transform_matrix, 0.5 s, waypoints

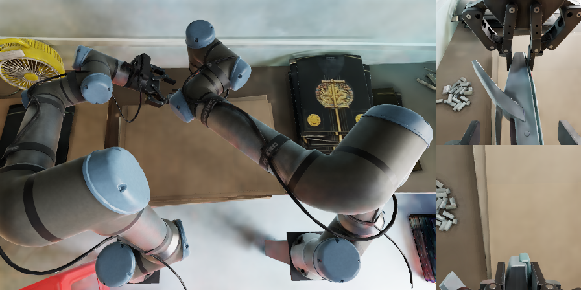R 554 61 178, 0 0 -100, -100 0 0, 28. L 561 173 192, 0 -77 -64, -100 0 0, 80. Camera 66 16 1002, 34 0 -94, -2 -100 -1
right matrix: -0.001 -1.000 -0.002 0.554 -1.000 0.001 -0.003 0.061 0.003 0.002 -1.000 0.178; gripper: 0.028
left matrix: 0.001 -1.000 0.000 0.561 -0.639 0.000 -0.769 0.173 0.769 0.001 -0.639 0.192; gripper: 0.080

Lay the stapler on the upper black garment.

right matrix: 0.001 -1.000 -0.002 0.554 -1.000 -0.001 -0.003 0.061 0.003 0.002 -1.000 0.179; gripper: 0.000
left matrix: 0.003 -1.000 -0.002 0.561 -0.638 0.000 -0.770 0.162 0.770 0.004 -0.638 0.184; gripper: 0.076
